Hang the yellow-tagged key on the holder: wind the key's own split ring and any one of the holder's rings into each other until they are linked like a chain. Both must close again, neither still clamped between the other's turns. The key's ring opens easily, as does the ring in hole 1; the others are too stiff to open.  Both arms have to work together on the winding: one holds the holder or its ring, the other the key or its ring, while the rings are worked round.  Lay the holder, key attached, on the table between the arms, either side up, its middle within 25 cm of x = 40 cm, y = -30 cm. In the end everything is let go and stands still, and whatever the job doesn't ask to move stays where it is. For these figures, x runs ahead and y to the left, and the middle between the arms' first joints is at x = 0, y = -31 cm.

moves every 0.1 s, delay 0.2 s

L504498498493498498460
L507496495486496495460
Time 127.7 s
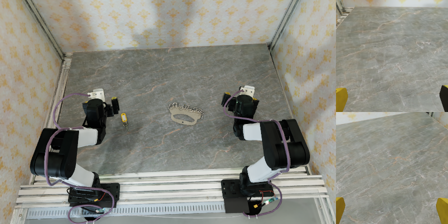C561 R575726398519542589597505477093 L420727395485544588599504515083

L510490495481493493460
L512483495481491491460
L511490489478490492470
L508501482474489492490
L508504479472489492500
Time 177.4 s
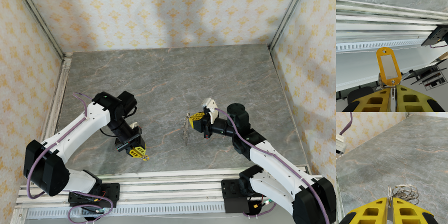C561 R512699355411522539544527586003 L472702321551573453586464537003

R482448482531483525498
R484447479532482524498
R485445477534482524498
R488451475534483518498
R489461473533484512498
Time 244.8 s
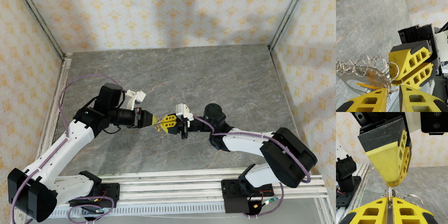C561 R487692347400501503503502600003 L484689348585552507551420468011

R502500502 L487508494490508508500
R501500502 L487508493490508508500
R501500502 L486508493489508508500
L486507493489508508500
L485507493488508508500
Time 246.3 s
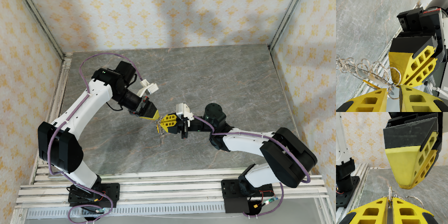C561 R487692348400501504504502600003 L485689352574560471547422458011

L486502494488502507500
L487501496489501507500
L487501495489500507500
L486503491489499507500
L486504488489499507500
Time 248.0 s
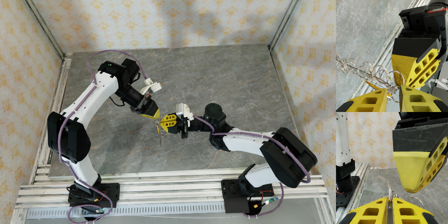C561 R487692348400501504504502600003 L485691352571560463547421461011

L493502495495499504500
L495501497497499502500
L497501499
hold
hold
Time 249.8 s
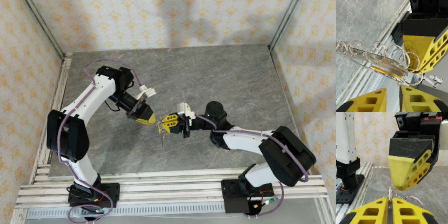C561 R488692347400502497497502600003 L481695349576550459542414471011

R497500500500492500498 L504488502508500483500
R497501500500492500498 L504488502508500484500
R497502500500493500498 L505489502508500485500
R497500501500494500498 L505490501507500487500
R497499501501495500498 L504490499507500489500
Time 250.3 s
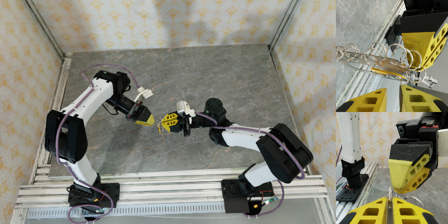C561 R488692348400502491491503600003 L481695349582542461532410472011

R497498502501495501498 L504489500507500490500
R497500501500496500498 L504488501507500491500
R497501500500496500498 L504487502507500492500
R497499500500497500498 L503487502507500492500
R497499500501497500498 L503488502507500493500
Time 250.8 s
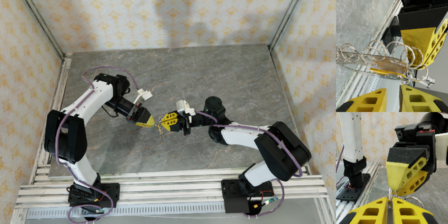C561 R488692348401501489490503599003 L481696348583539461530409472011

R497500500 L503488502507500493500
R498502500 L503490502506500494500
R499502499 L502493501504500496500
L501498501
hold
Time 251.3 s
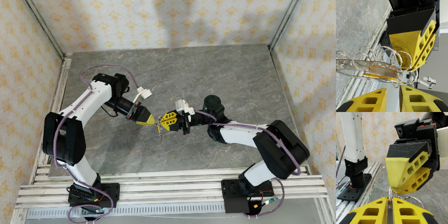C561 R487692348401501487487502599003 L482693349585536463525409467011

hold
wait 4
L501500500
L502501500
L502501499
L503501498
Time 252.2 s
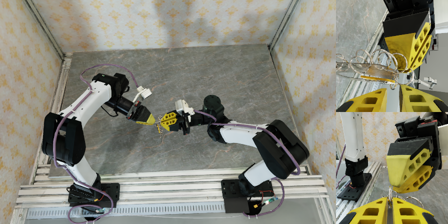C561 R487692348401501487487502599003 L482693349586536463524409466011

L504501498
L504500498
L505500498
L505500497
L504500497
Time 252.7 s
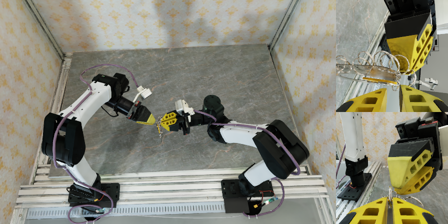C561 R487692348401502487487502599003 L482693349586536464524409465011

L504499497
L504499496
L504499496
L504499496
L503499497
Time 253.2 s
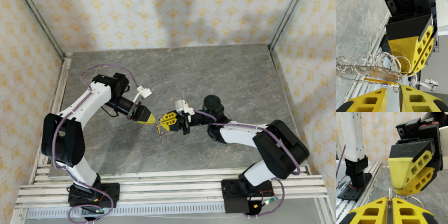C561 R487692348401502487487502599003 L482694349586536465524409466011

L502499498
hold
hold
hold
hold
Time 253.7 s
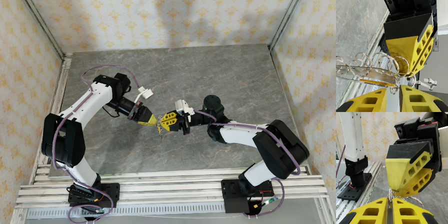C561 R487692348401502487487502599003 L483693349586536464525409467011

hold
L501500499
L501501499
L502501499
L501502499
L502502498
L501502498
L501501498
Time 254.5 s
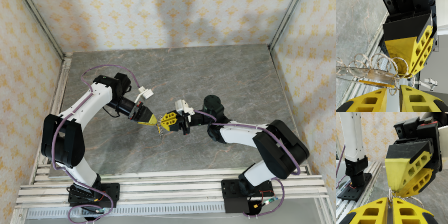C561 R487692348401502487487502599003 L483693349586536464524409466011

L501501498
L501501498
L501501498
L501501498
hold
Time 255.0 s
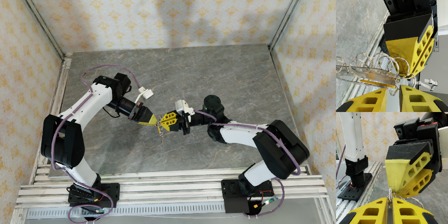C561 R487692348401502487487502599003 L484694348586537464525409466011

hold
hold
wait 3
L501500499500500500495
L501501499500500500495
L500501499500500500495
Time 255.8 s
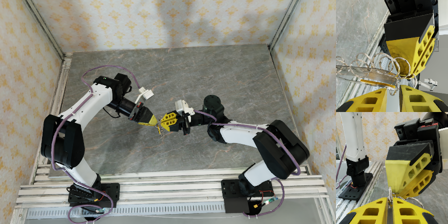C561 R487692348401502486486502599003 L484694348586536464525409467008

hold
hold
L499500502
L499500502
L499500502
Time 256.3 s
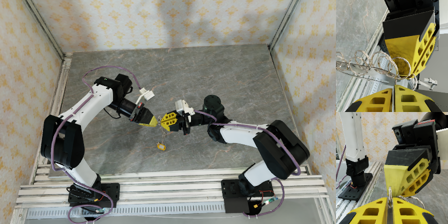C561 R487692348401501487487502599003 L484694347586536463524409466000

L499500502
hold
hold
hold
hold
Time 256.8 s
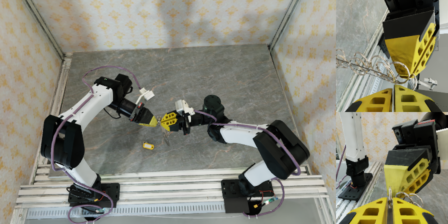C561 R487692348401501487487502599003 L484694347586536463524409466000

hold
hold
hold
hold
hold
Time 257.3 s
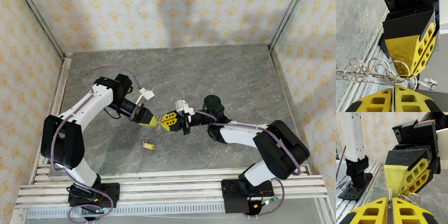C561 R487692348401501487487502599003 L484694347586536463524409467000

hold
hold
hold
hold
hold
